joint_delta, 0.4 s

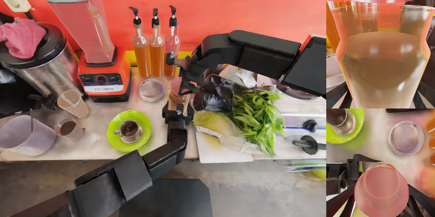R joints -64 29 82 -80 -63 33 56, 566 -46 176, 3 40 -91, 100 -8 -1, 80. L joints 15 3 -63 62 36 49 25, 560 -45 56, 99 -8 -6, -8 -100 1, 83. Torso joints 11. Base. Camera 218 25 598, 50 -1 -86, 0 -100 1

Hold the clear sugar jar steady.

R489371498626491413510459 L499499496513500514497516 B500500500
